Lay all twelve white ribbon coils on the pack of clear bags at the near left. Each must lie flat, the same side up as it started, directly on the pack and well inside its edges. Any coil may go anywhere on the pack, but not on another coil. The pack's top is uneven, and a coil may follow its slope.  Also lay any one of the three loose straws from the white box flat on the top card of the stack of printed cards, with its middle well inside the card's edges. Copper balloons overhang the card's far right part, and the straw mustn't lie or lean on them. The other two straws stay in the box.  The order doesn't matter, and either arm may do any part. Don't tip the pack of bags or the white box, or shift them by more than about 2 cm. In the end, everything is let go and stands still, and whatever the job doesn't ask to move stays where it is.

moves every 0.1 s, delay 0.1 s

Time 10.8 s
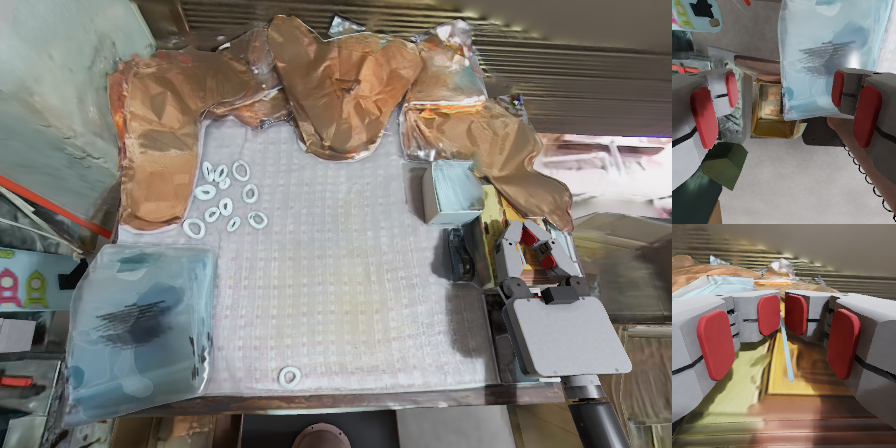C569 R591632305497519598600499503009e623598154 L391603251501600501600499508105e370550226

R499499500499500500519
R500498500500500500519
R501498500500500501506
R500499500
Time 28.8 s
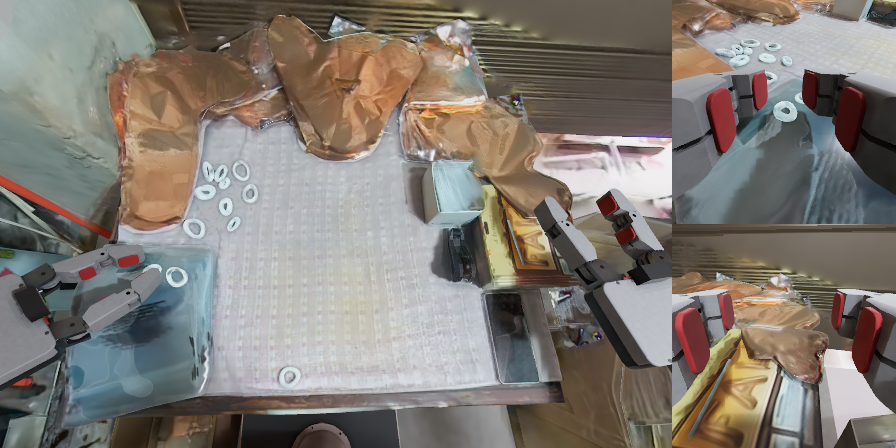C569 R609616310485519597599502515106e654576162 L419636284567543561567500426041e338562171

L515492510500495500540
L523501517501491500540
L535501524503488498540
L543502530503486498527
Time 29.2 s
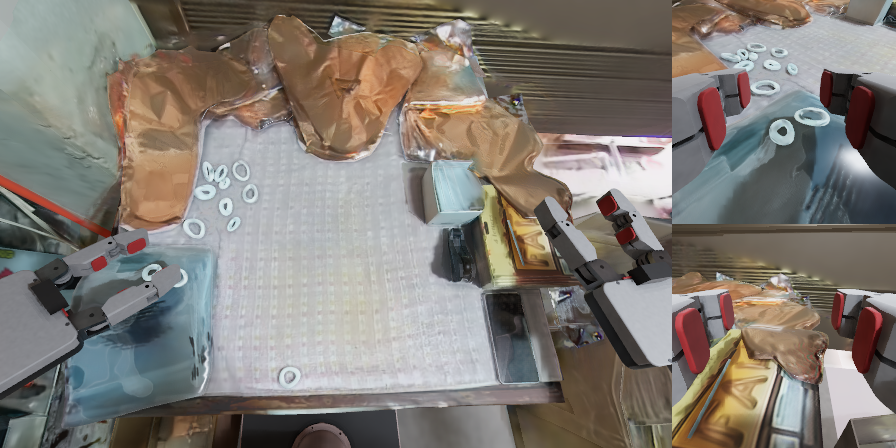C569 R609616310485519597599502515106e654576162 L427637291558543569576501435094e346574168

L549501533503485498510
L550500535504484498500
L543500529503486497500
L536500523502489498500
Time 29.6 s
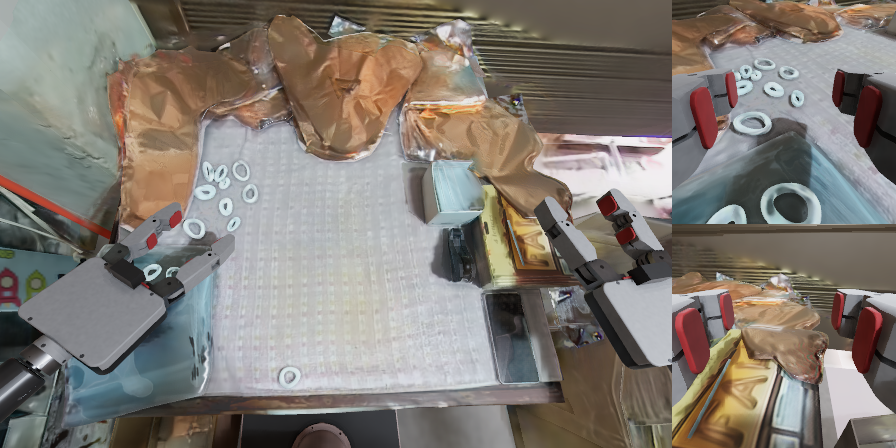C569 R609616310485519597599502515106e654576162 L445638305542539582588503454106e374599165

L523500516502493499500
L516498510501496499500
L507500505
L503499501
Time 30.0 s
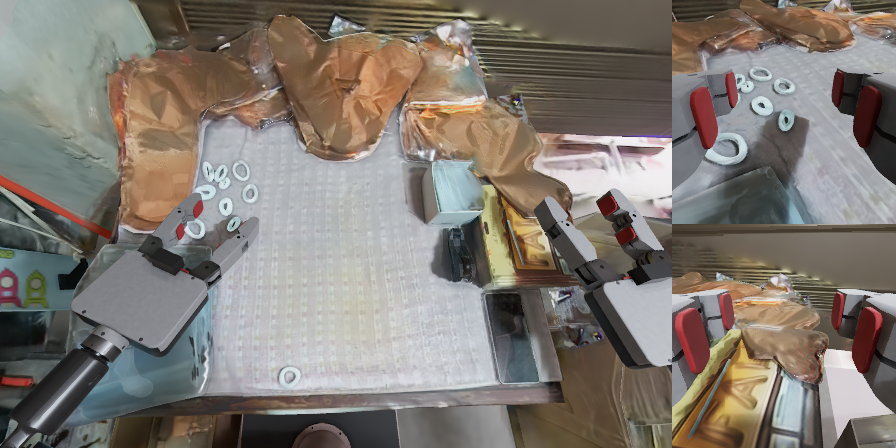C569 R609616310485519597599502515106e654576162 L451638310535537586592503461106e393605165

hold
hold
L502499501
L502499501
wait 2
L500506500500500500460
L500513500500500500460
L500518501500500500478
